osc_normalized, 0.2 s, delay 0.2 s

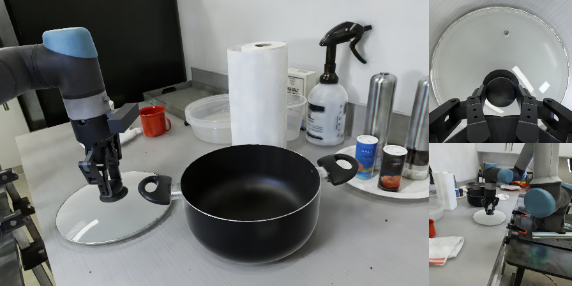R 378 -106 65, 0 0 -100, -67 -74 0, 42. Camera 259 -679 392, 51 74 -44, 79 -60 -9

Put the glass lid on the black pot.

[0.002, -0.002, 0.054, 0.000, 0.000, 0.000, 0.95]
